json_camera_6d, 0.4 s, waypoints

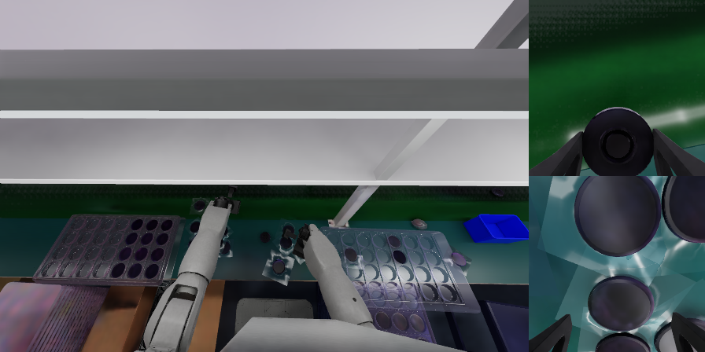R 183 355 928, -1 57 82, 44 -74 51, 79. L -171 163 1019, 10 16 98, 98 18 -12, 54. Base. Camera 1012, -1 -56 -83
{"right": {"position": [0.183, 0.355, 0.928], "rotation": [-0.900, -0.362, 0.243, 0.436, -0.740, 0.512], "gripper": 0.079}, "left": {"position": [-0.171, 0.163, 1.019], "rotation": [0.198, -0.971, 0.134, 0.975, 0.182, -0.124], "gripper": 0.054}, "base": [0.000, 0.000, 0.000]}

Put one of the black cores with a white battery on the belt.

{"right": {"position": [0.187, 0.363, 0.936], "rotation": [-0.898, -0.363, 0.247, 0.439, -0.743, 0.504], "gripper": 0.080}, "left": {"position": [-0.194, 0.137, 1.050], "rotation": [0.177, -0.974, 0.141, 0.981, 0.163, -0.107], "gripper": 0.042}, "base": [0.000, 0.000, -0.001]}
